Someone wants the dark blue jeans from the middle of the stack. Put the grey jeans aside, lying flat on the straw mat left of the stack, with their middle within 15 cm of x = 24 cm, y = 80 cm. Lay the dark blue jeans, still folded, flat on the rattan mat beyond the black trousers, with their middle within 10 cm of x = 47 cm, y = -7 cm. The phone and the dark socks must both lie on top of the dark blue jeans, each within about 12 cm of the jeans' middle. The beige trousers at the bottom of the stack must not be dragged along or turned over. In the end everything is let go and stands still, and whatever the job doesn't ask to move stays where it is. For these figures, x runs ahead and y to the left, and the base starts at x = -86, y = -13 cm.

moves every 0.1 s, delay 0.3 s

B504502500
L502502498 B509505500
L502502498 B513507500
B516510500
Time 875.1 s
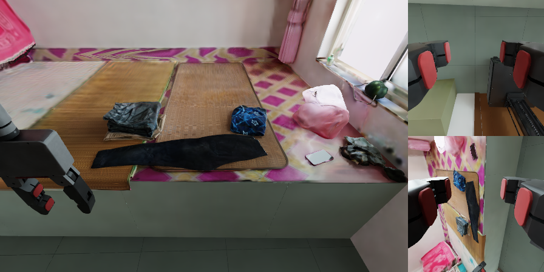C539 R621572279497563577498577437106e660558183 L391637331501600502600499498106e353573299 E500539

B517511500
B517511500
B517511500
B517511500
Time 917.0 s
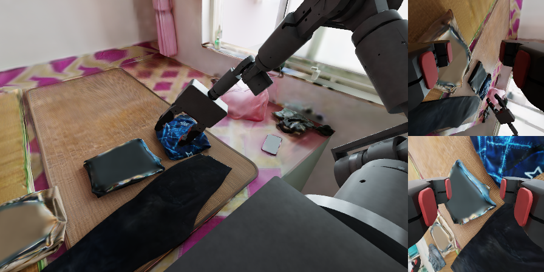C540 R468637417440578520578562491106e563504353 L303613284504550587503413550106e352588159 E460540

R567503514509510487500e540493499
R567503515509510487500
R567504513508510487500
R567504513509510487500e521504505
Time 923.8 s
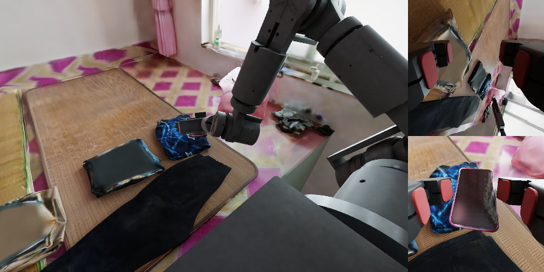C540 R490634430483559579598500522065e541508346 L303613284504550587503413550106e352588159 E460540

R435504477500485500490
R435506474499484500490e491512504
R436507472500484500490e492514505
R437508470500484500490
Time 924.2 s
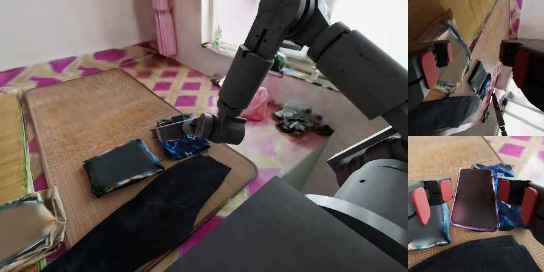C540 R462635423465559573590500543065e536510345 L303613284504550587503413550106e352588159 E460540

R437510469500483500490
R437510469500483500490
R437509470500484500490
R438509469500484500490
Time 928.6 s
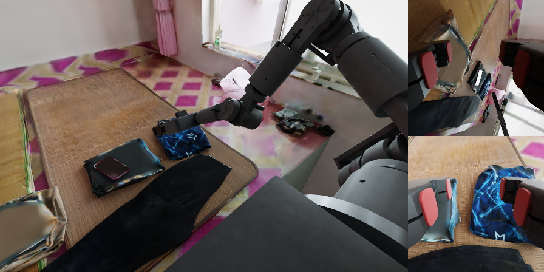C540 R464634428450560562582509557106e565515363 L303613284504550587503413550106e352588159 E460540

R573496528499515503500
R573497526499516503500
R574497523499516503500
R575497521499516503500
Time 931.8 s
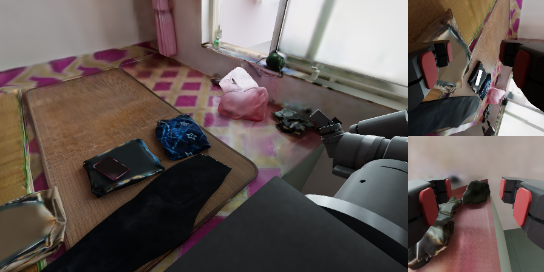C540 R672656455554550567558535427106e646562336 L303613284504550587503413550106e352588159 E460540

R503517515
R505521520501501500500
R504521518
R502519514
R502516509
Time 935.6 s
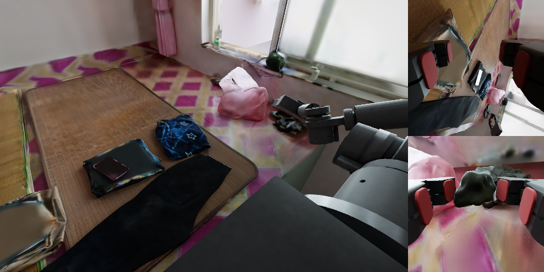C540 R607636461520554582585532458060e645560339 L303613284504550587503413550106e352588159 E460540

R423493491499484500490
R423495489500484500490
R423496489500483500490
R424497487500483499490
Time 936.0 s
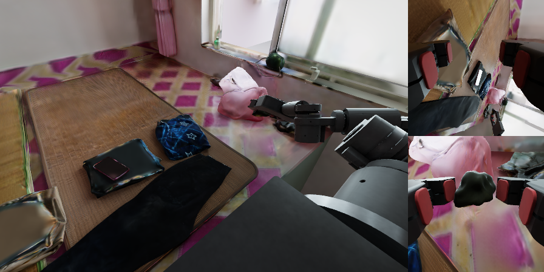C540 R575633458500556583593531479060e640573342 L303613284504550587503413550106e352588159 E460540

R424498486500483499490
R422499485500483500490
R423499485500483500490
R424500484500483499490
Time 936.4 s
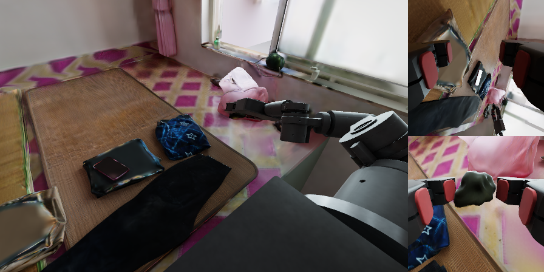C540 R544632453481556580596530502059e631583348 L303613284504550587503413550106e352588159 E460540

R424501483501483499490
R424501481501484499490
R425502480501484499490
R424504478501484500490
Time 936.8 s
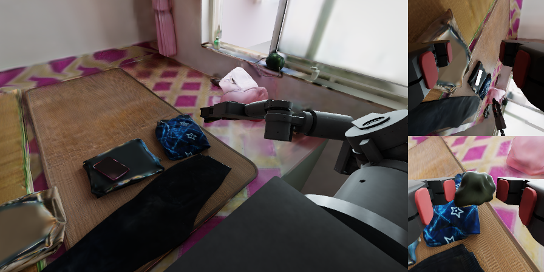C540 R511632447462557573592528526059e619589354 L303613284504550587503413550106e352588159 E460540

R426506477502484500490e465511507
R426506474502484500490
R427507473502485500490
R427508472502485500490
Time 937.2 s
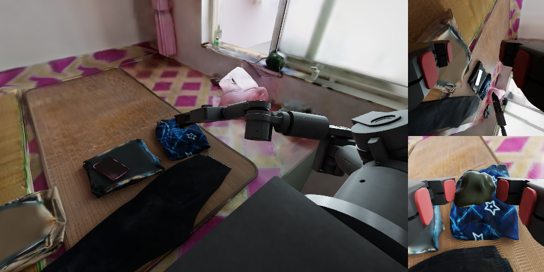C540 R480634439447556563584527547059e605593359 L303613284504550587503413550106e352588159 E460540

R427509471503485500490
R427509471503485500490
R427509470502485500490
R440512475502487500490
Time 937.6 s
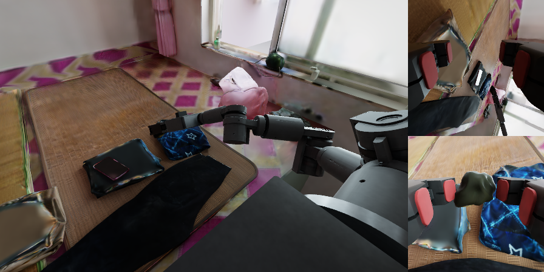C540 R450638428434555552572524565059e589596362 L303613284504550587503413550106e352588159 E460540

R452516480502490501490
R472528489501494501490e483513490
R488538494
R497537497
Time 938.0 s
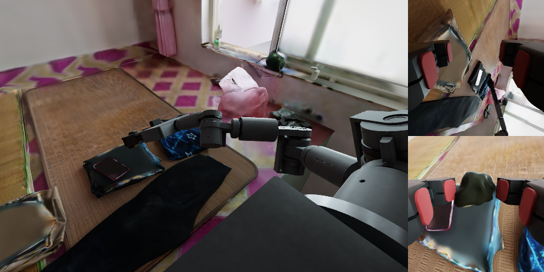C540 R422643418425553540557522579059e574596362 L302613283503550587503413550106e352588159 E460540

R499530499
R500521499
R500514499
R499507499
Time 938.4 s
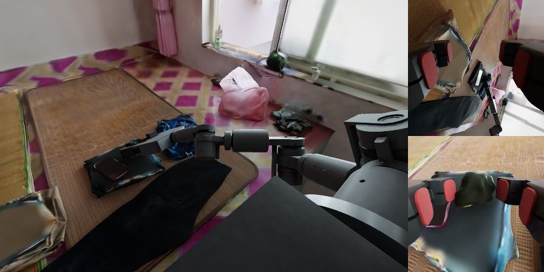C540 R418658416424553537554521581059e570602358 L303613284504550587503413550106e352588159 E460540

R500503500
hold
hold
R500499500500500500540
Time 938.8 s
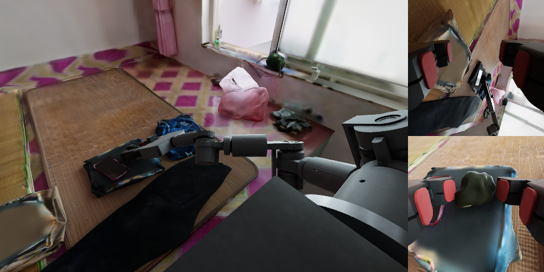C540 R417662416423552538554521582058e570604356 L303613284504550587503413550106e352588159 E460540

R500497500500500500540
R500495500500500500540
R501496501500500499516
R501496500499500500526
R500495500500500500508
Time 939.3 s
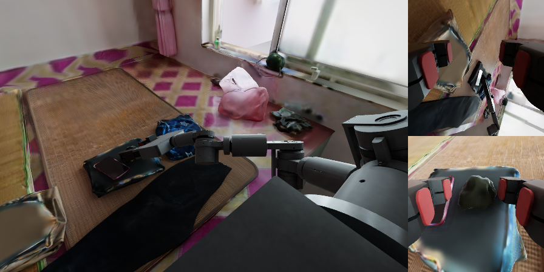C540 R417660415423552537554521582089e570604356 L303613284504550587503413550106e352588159 E460540

R502491501
R503488499
R506476497
R508464496
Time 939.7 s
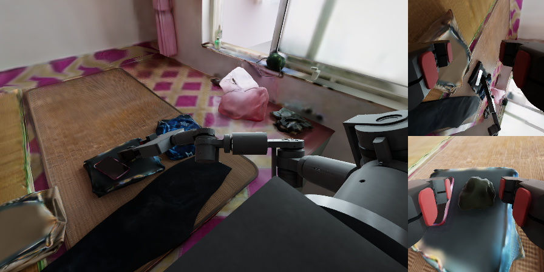C540 R417659415423553537554521582106e570603357 L303613284504550587503413550106e352588159 E460540

R515461495
R521463492
R532466488
R539468483
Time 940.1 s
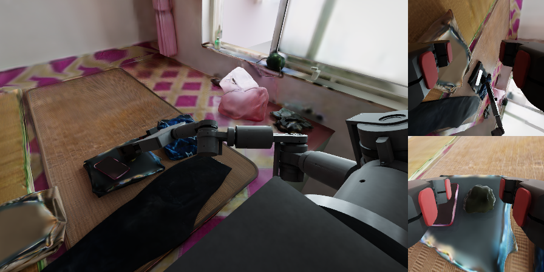C540 R420648414423553537554521582106e574599360 L303613284504550587503413550106e352588159 E460540

R538471485
R535475486
R524483490e517501498
R515490495e509504497
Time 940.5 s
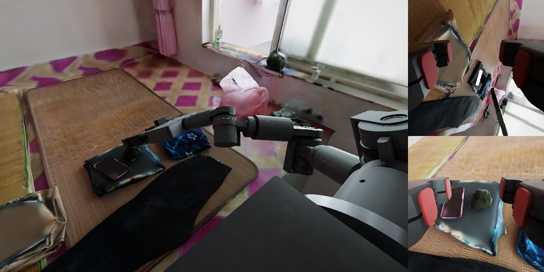C540 R433633408423552537554521582106e584595363 L303613284504550587503413550106e352588159 E460540

R507497497
R502499499
hold
hold
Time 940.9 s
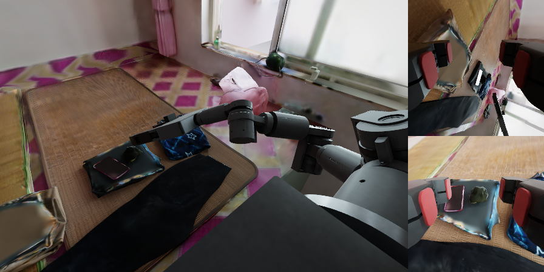C540 R442627404424553538554521581106e591595362 L303613284504550587503413550106e352588159 E460540

hold
hold
hold
hold
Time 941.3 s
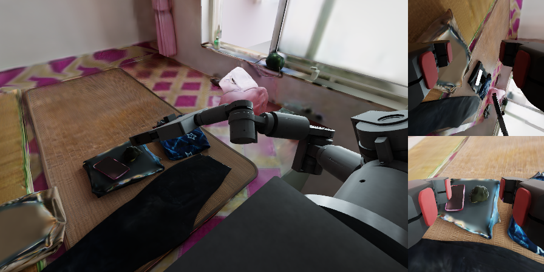C540 R442627404424553537554521581106e591595362 L303613284504550587503413550106e352588159 E460540

hold
hold
hold
hold
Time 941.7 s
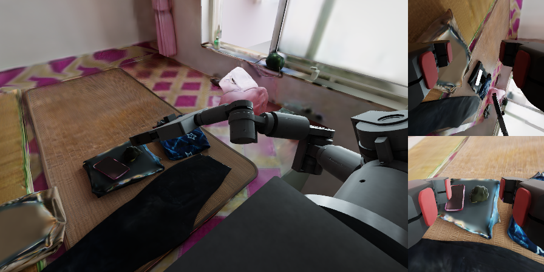C540 R442627404424553537554521581106e591595362 L303613284504550587503413550106e352588159 E460540

hold
hold
hold
hold
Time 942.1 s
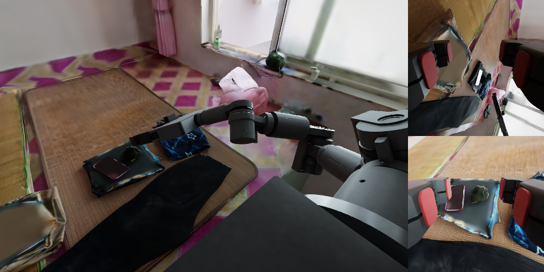C540 R442627404424553537554521581106e591595362 L303613284504550587503413550106e352588159 E460540

done
